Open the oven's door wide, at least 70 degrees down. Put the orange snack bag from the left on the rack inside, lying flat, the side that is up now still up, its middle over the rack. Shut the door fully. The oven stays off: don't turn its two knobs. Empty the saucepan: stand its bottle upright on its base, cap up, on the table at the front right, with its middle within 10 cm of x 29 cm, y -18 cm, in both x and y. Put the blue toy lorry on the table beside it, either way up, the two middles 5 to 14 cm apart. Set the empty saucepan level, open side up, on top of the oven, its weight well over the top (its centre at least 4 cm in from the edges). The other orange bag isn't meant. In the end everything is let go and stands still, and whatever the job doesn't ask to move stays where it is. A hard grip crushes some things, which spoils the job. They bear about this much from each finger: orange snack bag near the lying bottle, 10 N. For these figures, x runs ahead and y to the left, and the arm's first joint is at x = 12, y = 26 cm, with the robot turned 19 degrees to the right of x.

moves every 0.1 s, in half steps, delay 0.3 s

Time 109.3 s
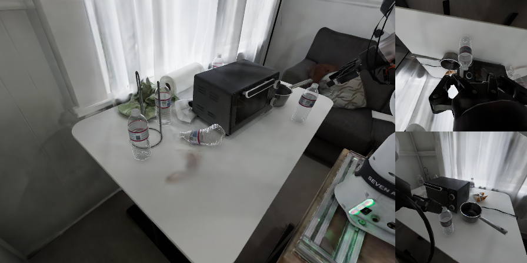C540 R637580434454582533448505415068e634458322

R486518553462458475489
R488518553462460473494
R490516553460460473490
R490516553460460471500
R492516554460460471494
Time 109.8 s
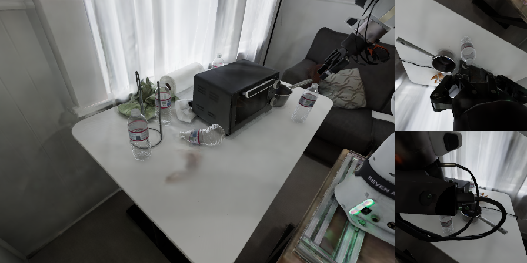C540 R632577443463592508473498404056e631459336

R494516554460460469500
R496516554460460469492
R496516556460462467494
R496524562462462467489
R493530566462462467494
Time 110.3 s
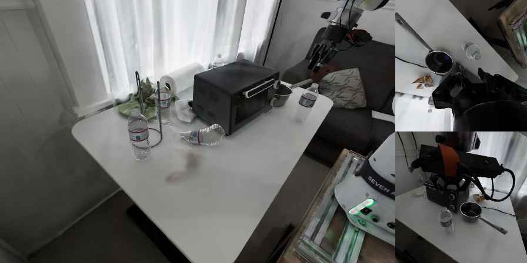C540 R627575452479597485499484401048e626463353

R493548572464466469494
R491564576468470472500
R493584574474480478500
R497596570479486484500
R500602562483494489500
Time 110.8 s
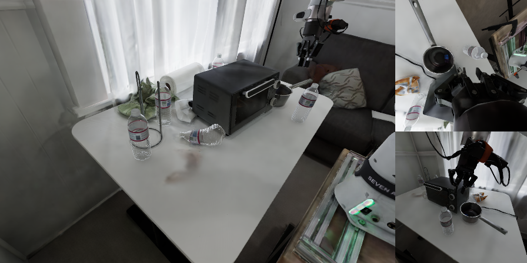C540 R621577463500595468518469407036e620473370

R504600556485496491500
R507576539486498493500
R506570532486500495500
R504564526488500495500
R502562524488502497500
